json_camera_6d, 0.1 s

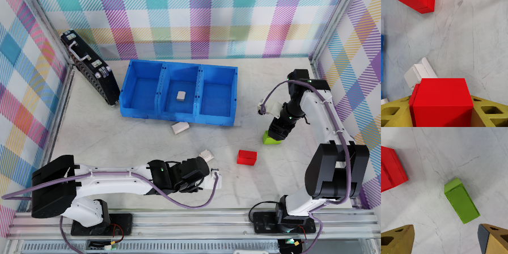R 298 3 922, -13 42 90, 48 -77 42, 59. L 36 152 899, 46 0 89, -3 100 2, 42. Camera 950, -2 -50 -87
{"right": {"position": [0.298, 0.003, 0.922], "rotation": [-0.868, -0.487, 0.100, 0.480, -0.768, 0.423], "gripper": 0.059}, "left": {"position": [0.036, 0.152, 0.899], "rotation": [0.888, 0.034, -0.459, -0.029, 0.999, 0.017], "gripper": 0.042}}

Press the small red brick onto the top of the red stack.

{"right": {"position": [0.255, 0.011, 0.907], "rotation": [-0.897, -0.441, -0.023, 0.369, -0.777, 0.510], "gripper": 0.059}, "left": {"position": [0.040, 0.122, 0.875], "rotation": [0.769, 0.196, -0.608, -0.094, 0.976, 0.196], "gripper": 0.000}}
